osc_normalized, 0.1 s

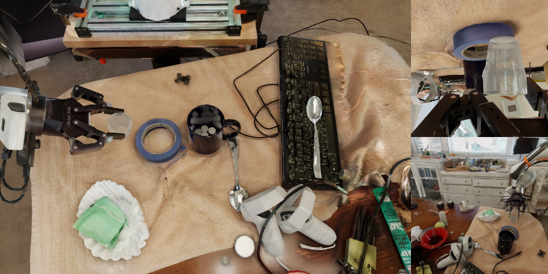R 474 -35 105, -18 83 -53, -98 -12 15, 52. Camera 777 145 641, -45 0 -89, 0 100 1

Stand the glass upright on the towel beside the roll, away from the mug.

[-0.003, -0.021, -0.028, 0.070, -0.027, 0.067, 0.71]
